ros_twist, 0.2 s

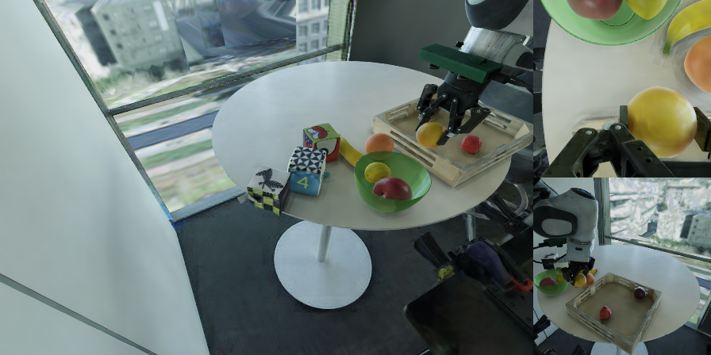R 436 3 108, 1 28 -96, 100 -5 -1, 58. Camera 143 533 496, 66 -24 -71, -42 -90 -9

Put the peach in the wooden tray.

twist: {linear: {x: 0.094, y: -0.180, z: -0.016}, angular: {x: -0.31, y: 0.04, z: 0.00}}
gripper: {position: 0.018}
